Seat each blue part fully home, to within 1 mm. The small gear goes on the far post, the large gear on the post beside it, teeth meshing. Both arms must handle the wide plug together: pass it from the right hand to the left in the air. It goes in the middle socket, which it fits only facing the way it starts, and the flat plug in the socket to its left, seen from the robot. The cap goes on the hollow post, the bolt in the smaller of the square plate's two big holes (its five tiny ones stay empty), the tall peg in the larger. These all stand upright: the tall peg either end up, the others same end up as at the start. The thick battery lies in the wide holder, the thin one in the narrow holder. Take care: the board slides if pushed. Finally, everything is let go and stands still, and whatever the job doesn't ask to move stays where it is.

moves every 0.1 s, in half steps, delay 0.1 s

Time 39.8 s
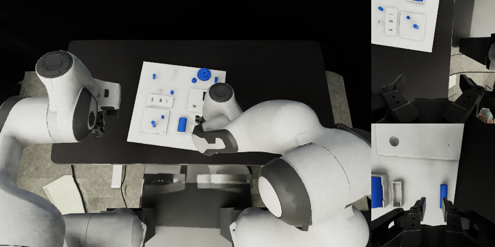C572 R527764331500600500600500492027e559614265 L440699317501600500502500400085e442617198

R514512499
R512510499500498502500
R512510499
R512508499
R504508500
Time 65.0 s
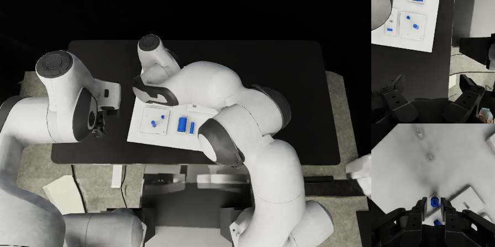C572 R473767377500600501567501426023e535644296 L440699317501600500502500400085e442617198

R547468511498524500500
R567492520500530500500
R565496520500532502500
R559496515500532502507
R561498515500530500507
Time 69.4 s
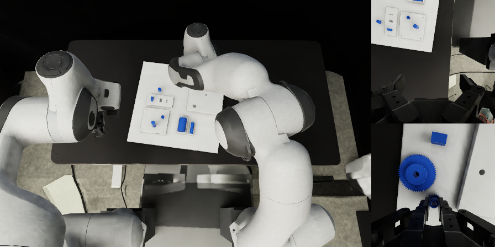C572 R510769390499600500499500400014e544642298 L440699317501600500502500400085e442617198

R469466512500532500490
R465484516500532498490
R463490520500532498490
R463490522500532500490
R465492522498532500490
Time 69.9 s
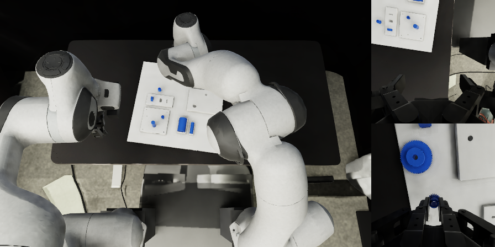C572 R501762394499600500470500405014e540643297 L440699317501600500502500400085e442617198

R465498520498532498490
R465500518500528498490
R477502513500518500490
R487504509500514500490
R489504511500516500490
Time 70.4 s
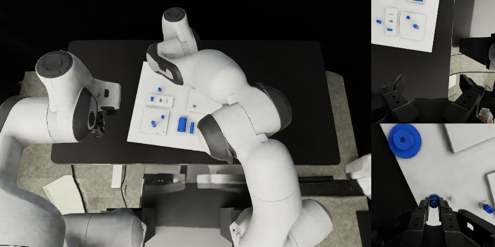C572 R492762398499600500448500415014e535648299 L440699317501600500502500400085e442617198

R483506509500514498490
R484506507500512498490
R492504508500510500490
R498508504
R502512500
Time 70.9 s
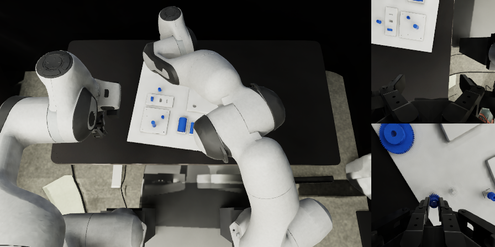C572 R489763400499600500439500421014e533652300 L440699317501600500502500400085e442617198

R500512500
R500506502
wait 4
R500502502
R498504502
R498506502
R498506502
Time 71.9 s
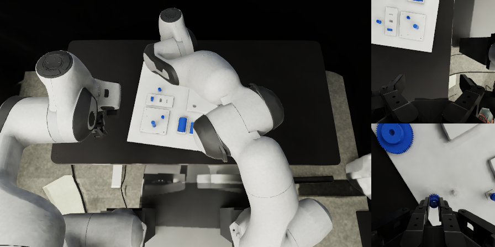C572 R489765400499600500439500421014e533653300 L440699317501600500502500400085e442617198

R498506502
R500506502
R500510500
R500512500
R498514500
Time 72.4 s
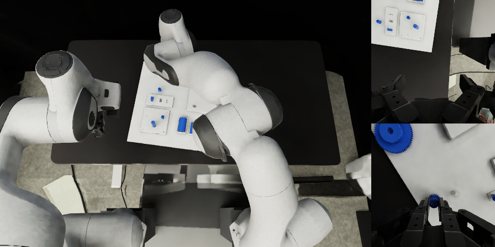C572 R489767400500600500439500421014e532654301 L440699317501600500502500400085e442617198

R498514502
R498508502
hold
hold
hold
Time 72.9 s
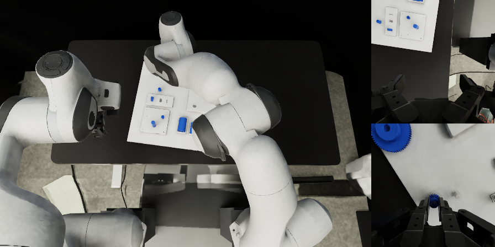C572 R489769400499600500439500421014e532655301 L440699317501600500502500400085e442617198

hold
R500502500
R500506498
R500510498
R500512500
R500508502
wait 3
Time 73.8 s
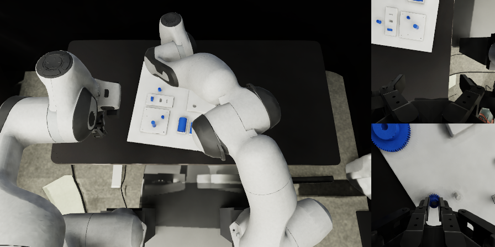C572 R489771400499600500439500421014e532656302 L440699317501600500502500400085e442617198

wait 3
R500500498500500500514
R500498498500500500510
R500498498500500500510
hold
hold
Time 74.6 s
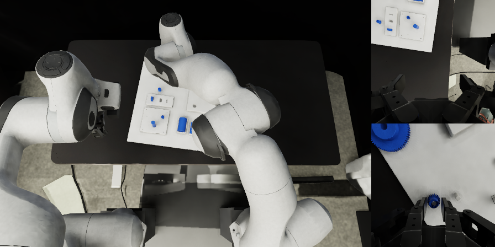C572 R489771400499600500439500421024e532656302 L440699317501600500502500400085e442617198

hold
R500484500
R500470500
R528464496500506500510
R559470491500512500510
R548488493500508500508
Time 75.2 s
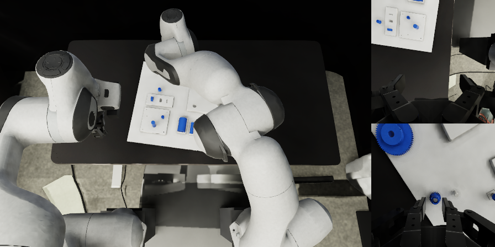C572 R492765400499600500436500423031e533652300 L440699317501600500502500400085e442617198

R542496494500508500513
R546500493500512500513
R564496494500514498510
R566496494500514500500
R550500493500512500500
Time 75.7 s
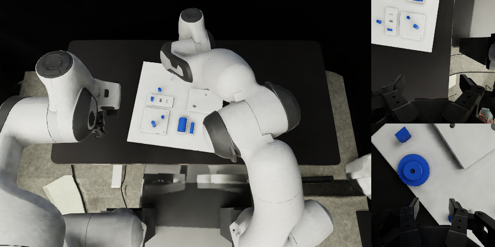C572 R507763399500600500428500431048e539645298 L440699317501600500502500400085e442617198

R546506493500510500500
R538502494500508500500
R526502495502506500500
R520506497
R520508497500504500500
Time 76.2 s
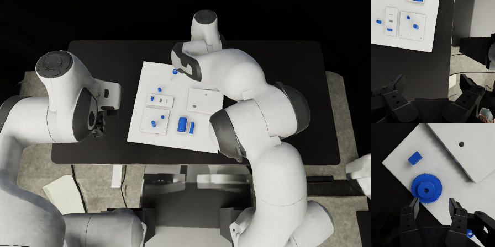C572 R518765397500600500423500437047e542642297 L440699317501600500502500400085e442617198

R518506499
R514504501500504500500
R512506499
R512504499
R508506500
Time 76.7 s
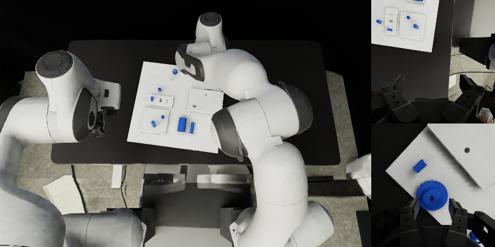C572 R521766397500600500421500439047e543642298 L440699317501600500502500400085e442617198

R502508500
R498506500
R500504502
hold
hold
